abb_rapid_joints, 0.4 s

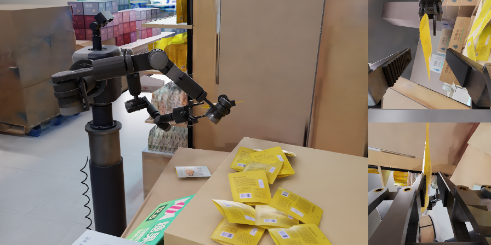R joints 9 106 -95 -50 -91 73 -52, 610 18 423, -4 94 -33, 25 -31 -92, 18. L joints -89 -65 150 -104 124 43 -49, 508 125 367, 81 -45 37, 25 -30 -92, 59. Camera 615 -1772 988, -10 93 -34, 99 11 0
T_ROB_R: MoveAbsJ [8.8,105.5,-95.5,-50.3,-91.0,73.2,-52.3], vmax, fine, tool0;
T_ROB_R: g_MoveTo 18.5;
T_ROB_L: MoveAbsJ [-89.0,-65.2,149.6,-103.6,123.9,42.7,-49.3], vmax, fine, tool0;
T_ROB_L: g_MoveTo 59.3;

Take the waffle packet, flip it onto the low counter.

T_ROB_R: MoveAbsJ [8.8,105.5,-95.2,-50.5,-90.8,73.2,-52.3], vmax, fine, tool0;
T_ROB_R: g_MoveTo 14.3;
T_ROB_L: MoveAbsJ [-90.4,-66.5,148.6,-103.1,122.4,40.9,-49.0], vmax, fine, tool0;
T_ROB_L: g_MoveTo 58.8;
